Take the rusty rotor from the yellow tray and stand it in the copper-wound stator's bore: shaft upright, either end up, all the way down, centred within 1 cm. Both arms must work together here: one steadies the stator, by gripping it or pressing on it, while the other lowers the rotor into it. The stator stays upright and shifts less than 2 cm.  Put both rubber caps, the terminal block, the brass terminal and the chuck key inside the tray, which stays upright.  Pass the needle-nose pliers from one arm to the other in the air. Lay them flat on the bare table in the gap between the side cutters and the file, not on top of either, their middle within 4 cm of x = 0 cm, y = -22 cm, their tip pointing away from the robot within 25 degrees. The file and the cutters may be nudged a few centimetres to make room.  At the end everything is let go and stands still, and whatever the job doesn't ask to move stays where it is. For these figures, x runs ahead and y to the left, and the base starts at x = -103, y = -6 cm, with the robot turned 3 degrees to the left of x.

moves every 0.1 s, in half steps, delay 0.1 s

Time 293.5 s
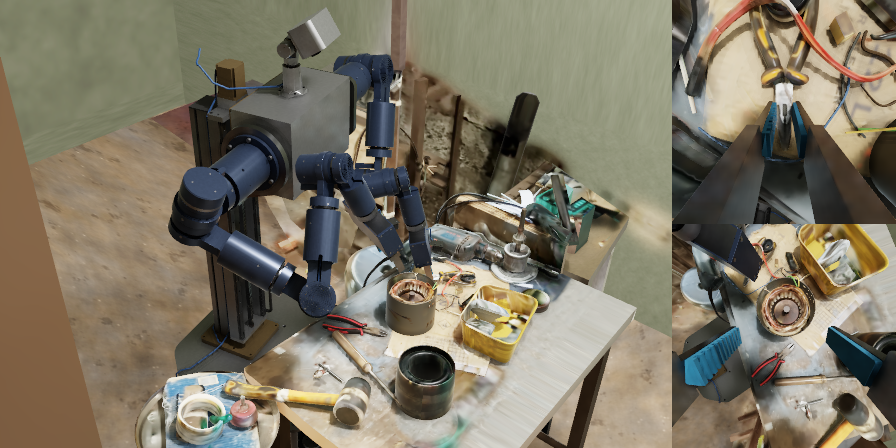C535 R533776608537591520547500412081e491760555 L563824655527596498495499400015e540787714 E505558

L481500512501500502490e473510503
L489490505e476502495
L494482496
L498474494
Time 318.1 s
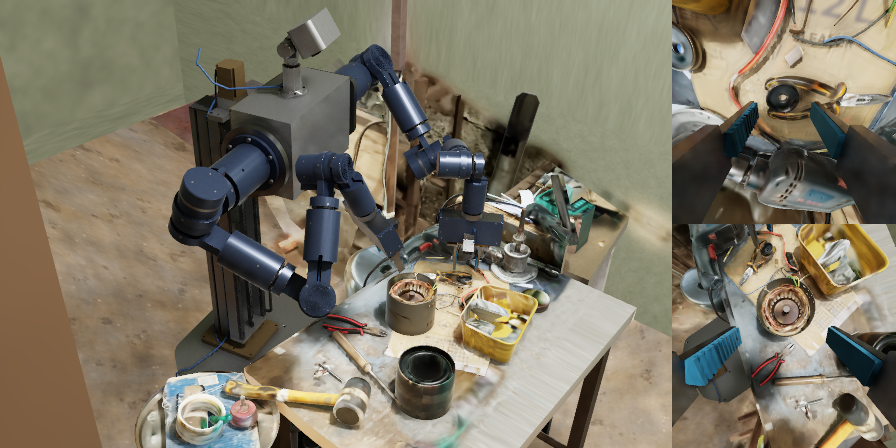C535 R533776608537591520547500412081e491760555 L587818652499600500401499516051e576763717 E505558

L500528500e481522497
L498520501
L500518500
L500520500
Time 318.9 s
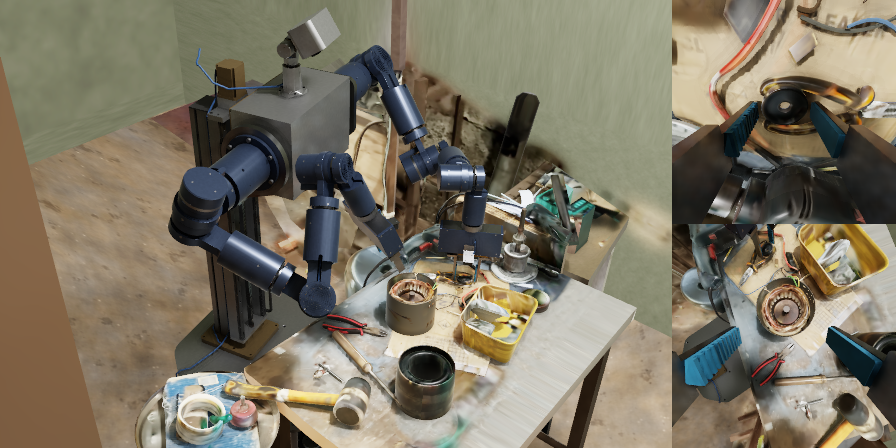C535 R533776608537591520547500412081e491760555 L587825652499600499401499517051e573767717 E505558

L498504501
hold
L498502501500500500460
L498502501500500500460
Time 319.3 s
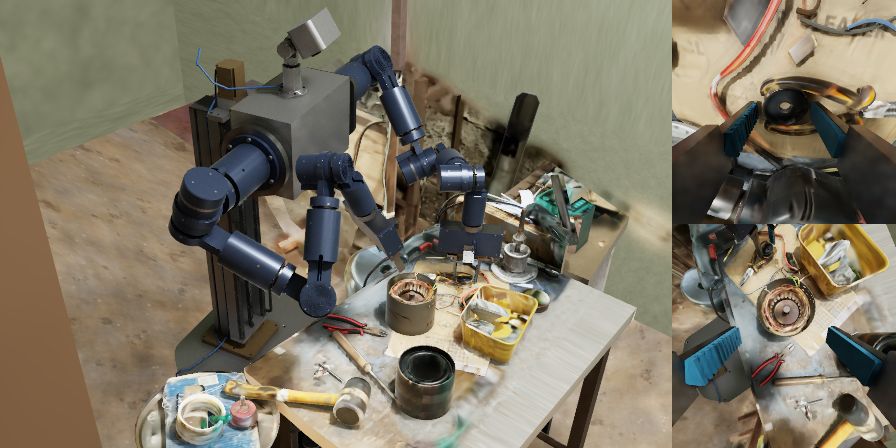C535 R533776608537591520547500412081e491760555 L586825652499600499401499517039e572768717 E505558

L503502503502500499462
L501498502500500500462
L501500502500500500462
L500500500
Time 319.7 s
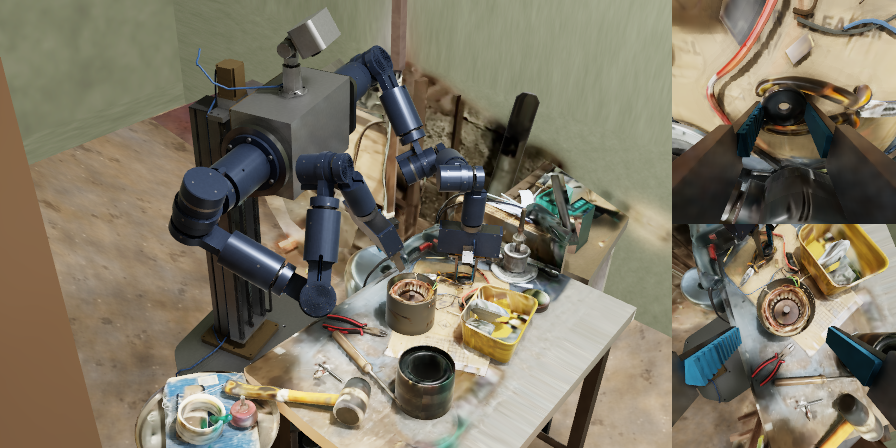C535 R533776608537591520547500412081e491760555 L586825652499600499401499517039e572768717 E505558

L500500500
hold
hold
L500498500484500502490
L500494500467500505490
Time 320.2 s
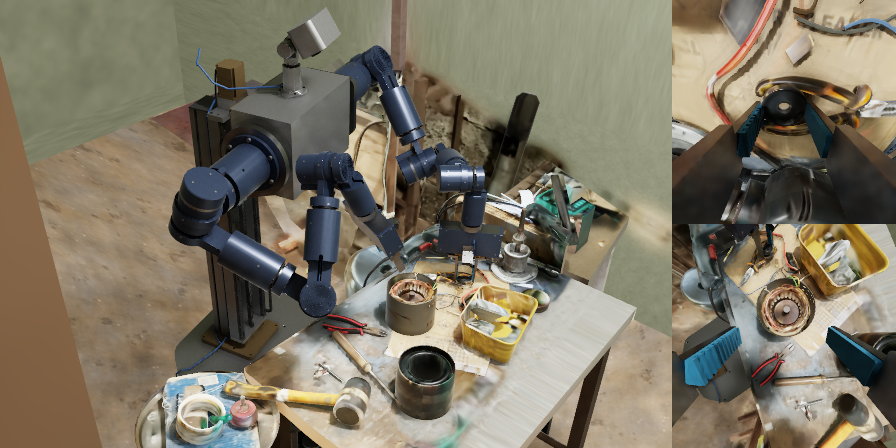C535 R533776608537591520547500412081e491760555 L586825652498600497401499517039e572769718 E505558

L499496503466500506490
L501496502466500506490
L500492500474500505490
L499486498484500502490
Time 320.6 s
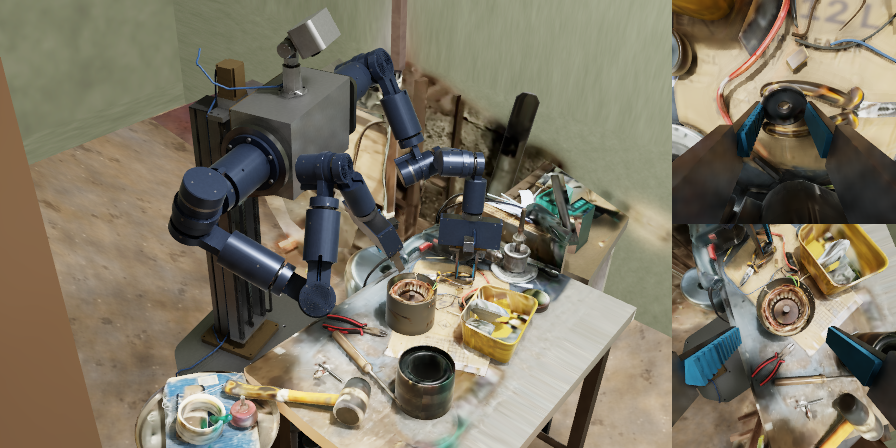C535 R533776608537591520547500412081e491760555 L587824652495596473401500517039e572778731 E505558

L498470494502500499490
L498456494521500498490
L500470496514500496490
L501490497
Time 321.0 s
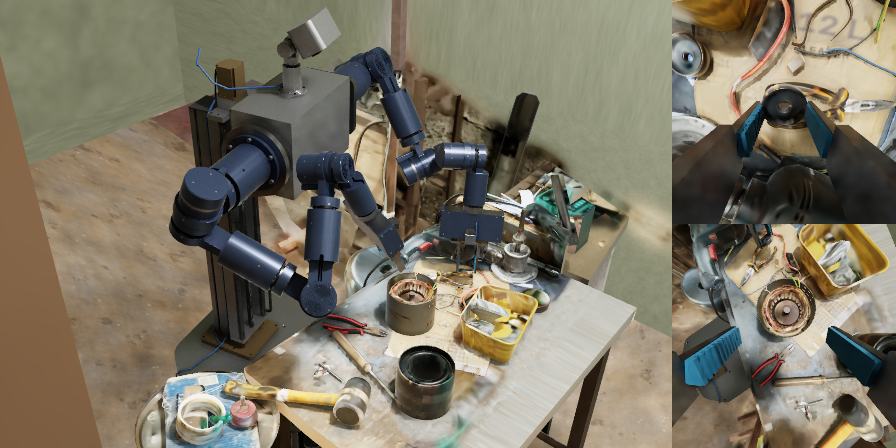C535 R533776608537591520548500412081e491760555 L587817652495597475401500517039e573776729 E505558

hold
hold
hold
L512472478
L523442456
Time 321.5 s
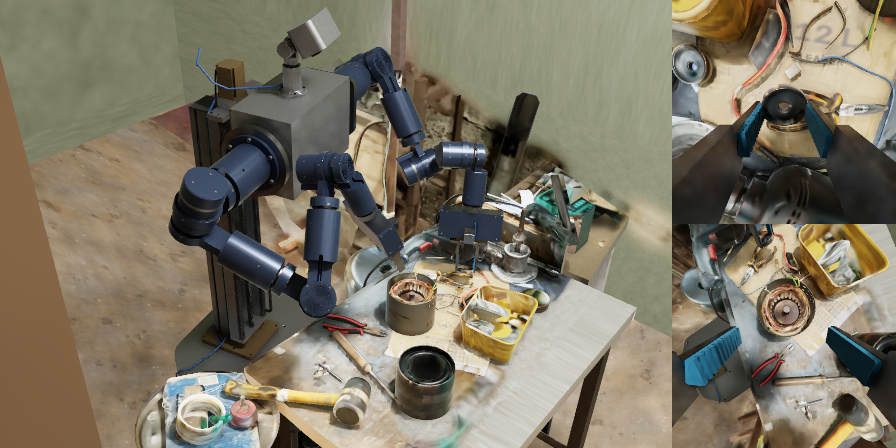C535 R533776608537591520548500412081e491760555 L588815650496597477401500516039e574772725 E505558

L530436442
L532444437
L523468451500502500490
L516490470
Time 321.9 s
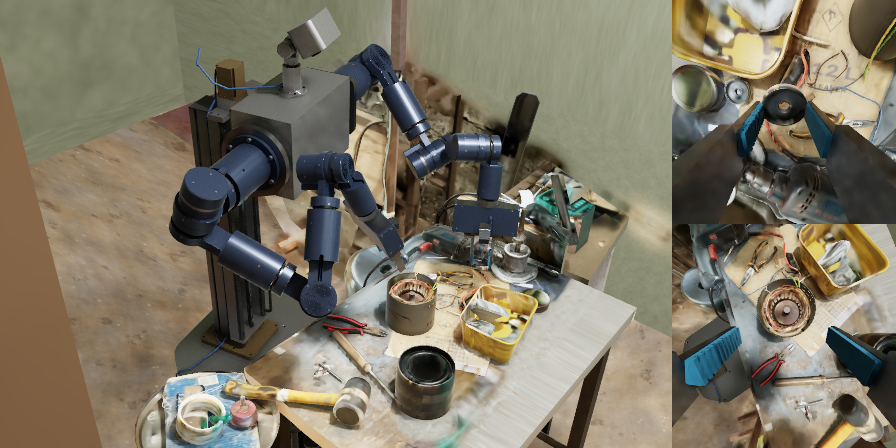C535 R533776608537591520548500412081e491760555 L594805640496597477401500516039e577761717 E505558

L512496476
L512496476502502499490
L512498478
L511498478
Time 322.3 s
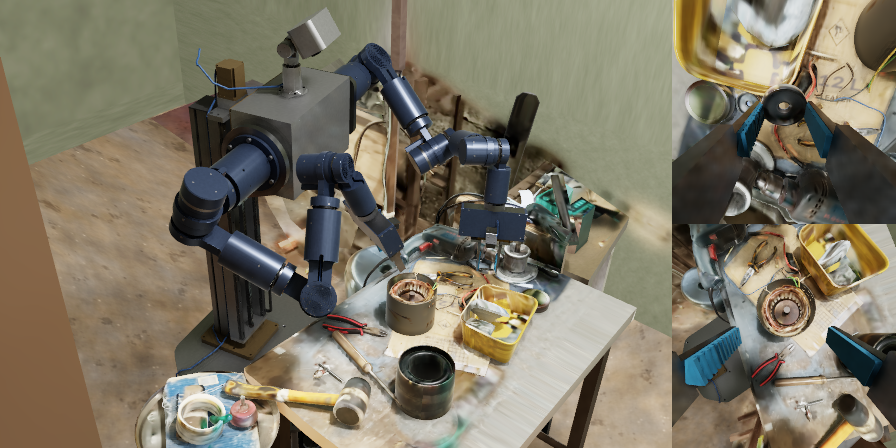C535 R533776608537591520548500412081e491760555 L597804635496597478401500517039e577754712 E505558

L509498479
L509498481
L508500484500502500490
L507502486e504472490
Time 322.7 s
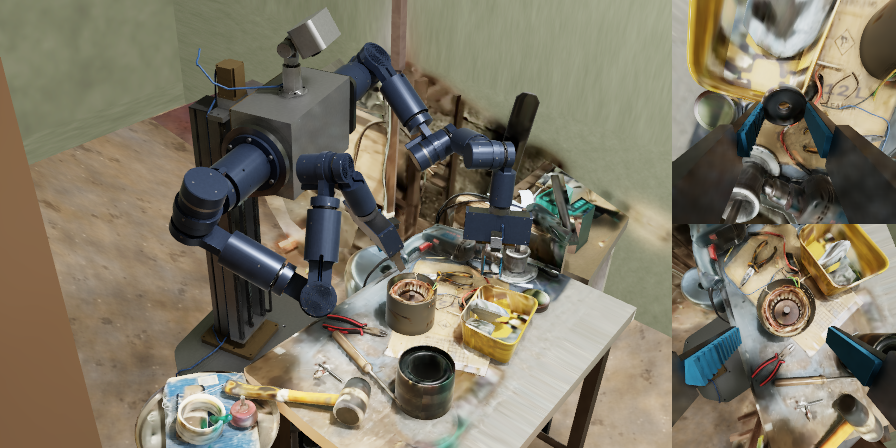C535 R533776608537591520548500412081e491760555 L599805630496597478402500518039e577748708 E505558

L506502489e505472491
L506500489
L506500489502500499490
L505500491
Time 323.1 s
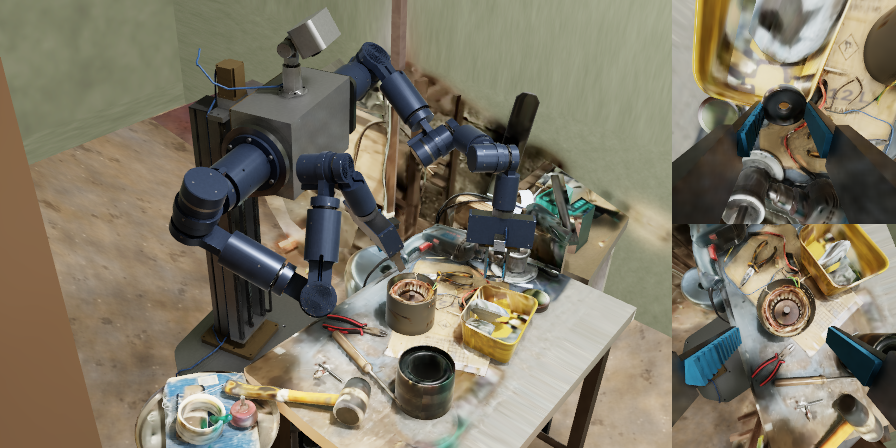C535 R533776608537591520548500412081e491760555 L600805628496598479402499518039e577744707 E505558

L502500490
L503502492
L504500494
L504500494
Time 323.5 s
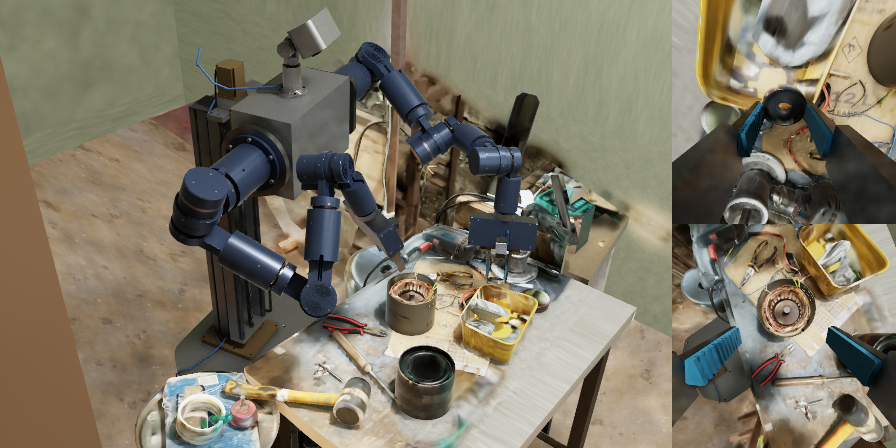C535 R533776608537591520548500412081e491760555 L601805626496598479402500518039e576741705 E505558

L504500494
L502500495500502500490
L502500495
L502500495
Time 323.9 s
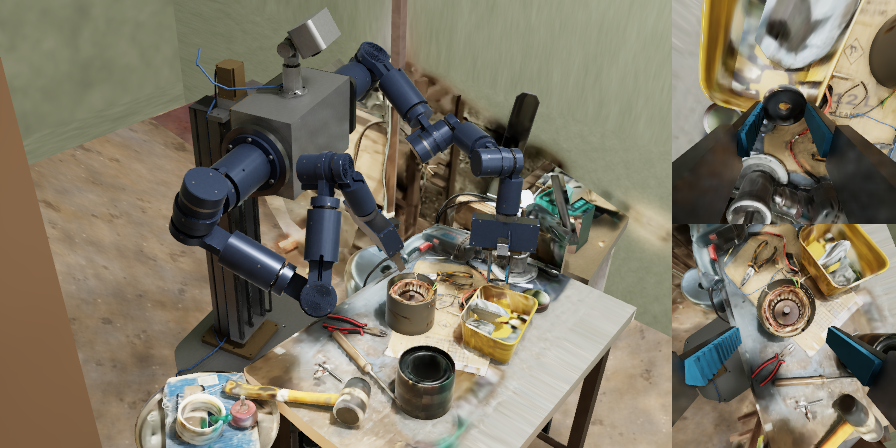C535 R533776608537591520548500412081e491760555 L602806625496598479402500519039e576739703 E505558

L502500495
L502500495e500478494
L502500495e500478494
L503500497
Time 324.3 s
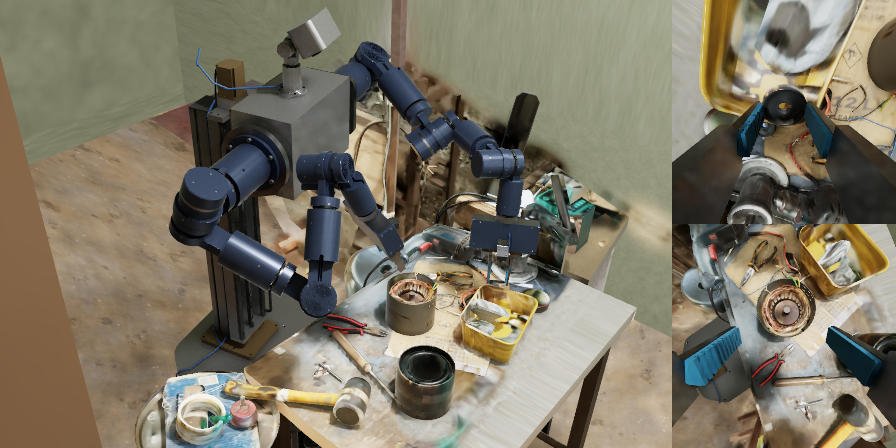C535 R533776608537591520548500412081e491760555 L601805623495598479402499519039e575736702 E505558

L502500495
L502500495e490478487
L502498495
Re510500502 L500496496
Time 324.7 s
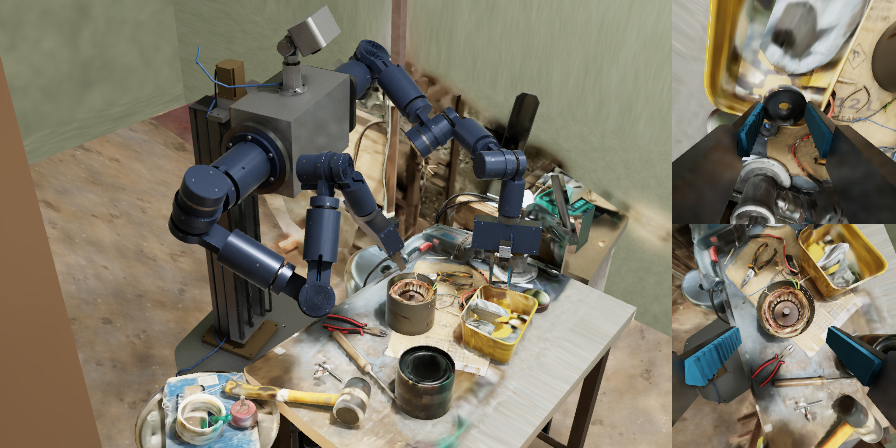C535 R534775608537590521548500412081e490760555 L603806623495598479402499519039e574733701 E505558

Re510506504
R500506500e509506501
R499506498e508504499
Re511502500
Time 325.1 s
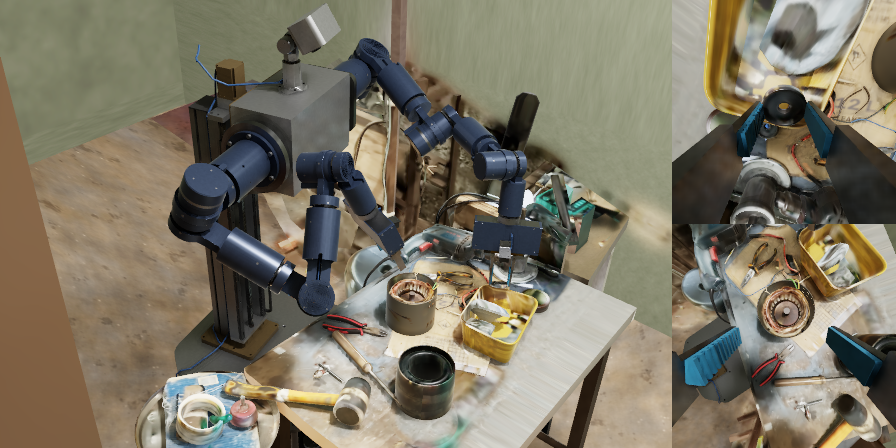C535 R533775608537591520548500412081e490760555 L603806623495598479402499519039e574732700 E505558

Re512502502
Re512500502
Re513500499
Re513500499
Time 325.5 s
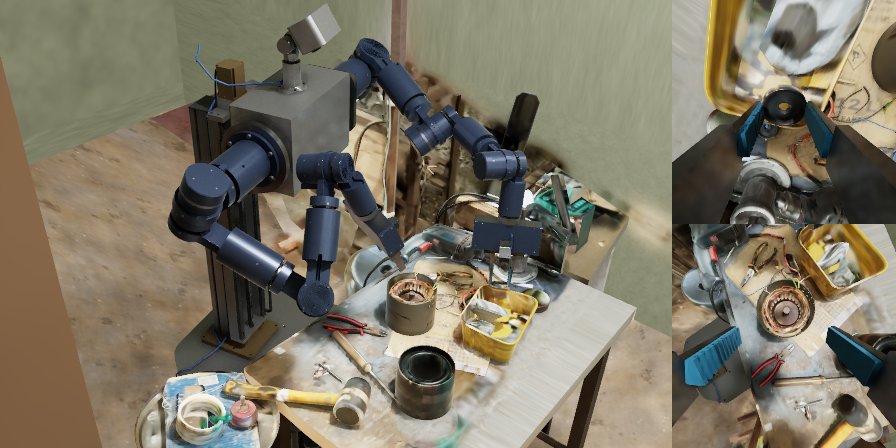C535 R533775608537591520548500412081e490760555 L603806623495598479402499519039e573731700 E505558

L499512498e488482487
L498524496e483476481
Re510498504 L498524494503500501490e483472479
Re518506508 L498520494
R501512502e512510502 L501520491e494506492
